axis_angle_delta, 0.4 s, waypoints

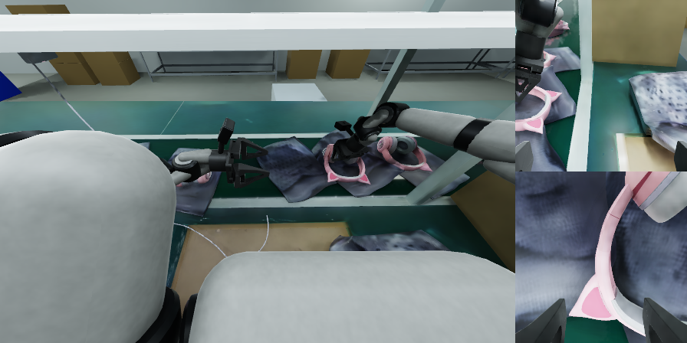R 554 -263 118, 33 13 -93, 26 -96 -4, 44. L 373 45 265, 0 -100 -5, -100 0 2, 79. Base. Camera 65 62 552, 69 0 -72, 0 -100 0

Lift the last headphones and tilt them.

right position: 2.0 1.0 -4.0; rotation: -0.02 0.05 -1.00 5.2; gripper: 4.5
left position: 0.0 0.0 -0.1; rotation: 0.65 -0.67 -0.36 0.7; gripper: 8.0
base: 0.0 0.0 0.0
